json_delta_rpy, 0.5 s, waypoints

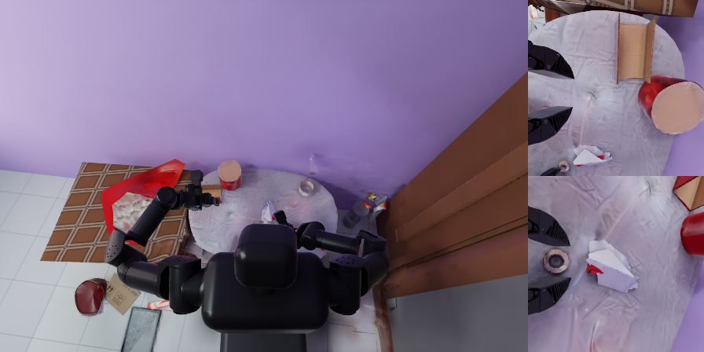R 360 -69 41, 49 29 -82, 50 -86 0, 42. L 419 251 205, 24 -24 -94, 1 -97 24, 38. Camera -89 12 1426, 48 -1 -88, 0 -100 1

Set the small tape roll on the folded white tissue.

{"right": {"position": {"x": -1.1, "y": 0.9, "z": -23.2}, "rotation": {"roll": -0.1, "pitch": 0.0, "yaw": 0.1}, "grip": 0.46}, "left": {"position": {"x": 0.1, "y": 0.1, "z": 0.2}, "grip": 0.42}}
